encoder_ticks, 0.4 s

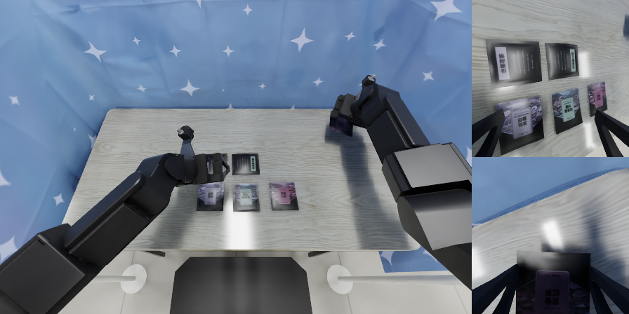R joints -33 20 14 -56 -35 -18 61, 681 -335 70, 41 3 -91, -32 -93 -17, 75. L joints 9 -27 -39 109 57 36 -53, 467 91 100, 37 -48 -80, -9 -87 48, 99. Torso joints 35. Base. Camera 217 23 610, 50 0 -87, 0 -100 0
1672,2272,2207,1414,1645,1848,2741,75,2148,1746,1599,3283,2694,2459,1449,99,35,0,0,2048

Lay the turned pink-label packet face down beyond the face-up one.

1706,2281,2114,1361,1442,2002,2818,68,2167,1810,1671,3167,2874,2247,1488,100,35,0,0,2048
